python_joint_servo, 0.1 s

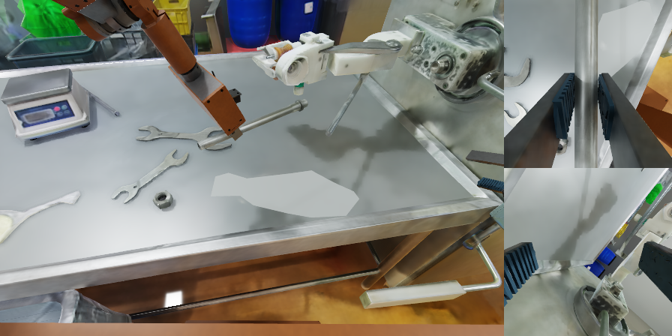R joints 75 33 -100 -126 -42 12 29, 418 -503 178, 79 37 -49, 15 65 74, 88. L joints -67 101 75 -102 -32 -38 -119, 490 45 233, 22 -36 -91, -84 -55 1, 19. Torso joints 98. Base. Camera 60 -1 567, 68 0 -73, 0 -100 0
right.servo_j([1.303, 0.584, -1.738, -2.203, -0.728, 0.210, 0.503])
right.gripper.move(0.088)
left.servo_j([-1.172, 1.759, 1.309, -1.772, -0.561, -0.671, -2.081])
left.gripper.move(0.019)
torso.move(0.098)
base.move(0.000, 0.000, 0.000)

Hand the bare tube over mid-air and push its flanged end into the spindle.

left.servo_j([-1.320, 1.834, 1.310, -1.790, -0.600, -0.745, -2.253])
left.gripper.move(0.000)
